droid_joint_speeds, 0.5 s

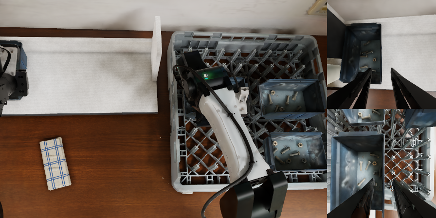R joints 14 122 112 -83 26 106, 411 -223 162, 7 -43 -90, -100 1 -8, 40. L joints 9 120 93 -28 0 9, 530 328 115, 56 7 -83, 2 -100 -7, 41. Camera 150 9 953, 32 -11 -94, -4 -99 10

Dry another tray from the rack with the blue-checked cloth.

[-0.03, -0.01, -0.10, 0.09, 0.00, -0.04, 0.55, -0.15, -0.49, -0.75, 0.14, -0.15, -0.29, 0.32]
